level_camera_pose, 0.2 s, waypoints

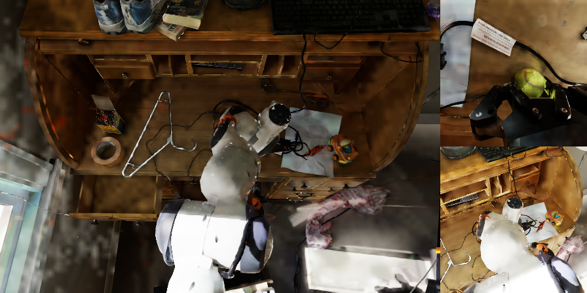R 152 1019 436, -4 97 24, -99 0 -16, 60. Camera 1222, 0 94 35, 100 0 0
R538755359496597524401500484060

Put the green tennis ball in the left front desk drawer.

R538756359496597524401500484019
